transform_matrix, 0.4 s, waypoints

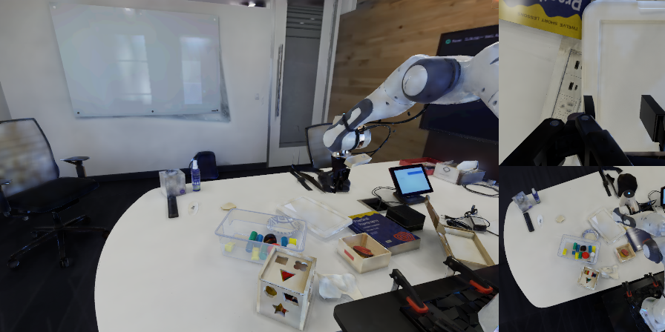R 707 -84 180, -3 -7 -100, -28 96 -6, 44. Camera -152 611 664, 90 -28 -35, -29 -96 2
matrix: -0.959 -0.283 -0.027 0.707 -0.281 0.957 -0.067 -0.084 0.045 -0.056 -0.997 0.180; gripper: 0.044

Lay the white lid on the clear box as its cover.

matrix: -0.962 -0.272 -0.026 0.749 -0.269 0.961 -0.066 -0.097 0.043 -0.056 -0.997 0.089
